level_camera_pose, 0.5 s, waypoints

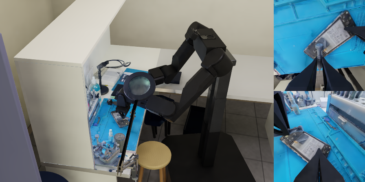R -128 1219 1552, -46 54 -71, -84 0 55, 0. L -82 1190 1458, -1 100 1, 33 -1 94, 13. Camera 1240, 0 56 83, 100 0 0
R468805638454554429416500555000 L480797615499600501533499594013

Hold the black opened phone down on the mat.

R469806638454556431417500555000 L479801614498600500533500594000
